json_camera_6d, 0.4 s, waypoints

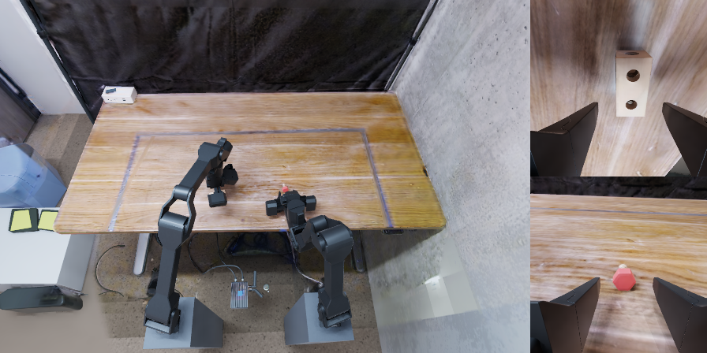R 86 66 1083, -13 -62 78, 99 -11 8, 51. L -197 63 1057, -16 56 81, 26 82 -51, 59. Camera 980, 2 -53 -85
{"right": {"position": [0.086, 0.066, 1.083], "rotation": [-0.034, -0.779, -0.626, 0.991, -0.107, 0.080], "gripper": 0.051}, "left": {"position": [-0.197, 0.063, 1.057], "rotation": [0.951, -0.134, 0.279, 0.264, 0.818, -0.510], "gripper": 0.059}}

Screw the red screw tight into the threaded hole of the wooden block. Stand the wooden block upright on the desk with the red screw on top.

{"right": {"position": [0.085, 0.065, 1.082], "rotation": [-0.026, -0.775, -0.632, 0.991, -0.104, 0.087], "gripper": 0.052}, "left": {"position": [-0.199, 0.062, 1.058], "rotation": [0.951, -0.127, 0.281, 0.260, 0.820, -0.510], "gripper": 0.060}}
